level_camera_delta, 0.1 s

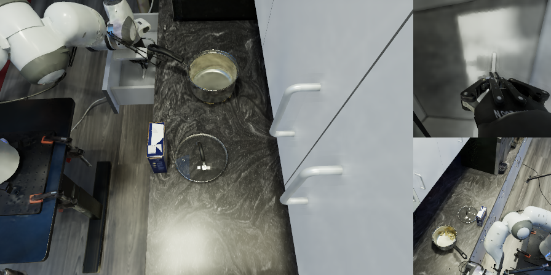R -282 1038 893, 12 99 0, -99 12 5, 10. Camera 880, 0 89 46, 100 0 0

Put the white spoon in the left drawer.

R498501501500500498490
